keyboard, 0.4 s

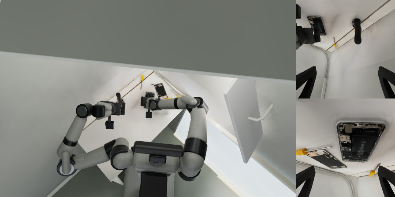R 46 1171 603, 13 85 51, -99 6 14, 89. L -168 926 443, 10 84 54, -99 4 11, 89. Camera 1245, 2 88 47, 100 -2 0

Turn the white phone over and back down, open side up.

R> a2 f10 w9 k1 j2 x1 L> x1
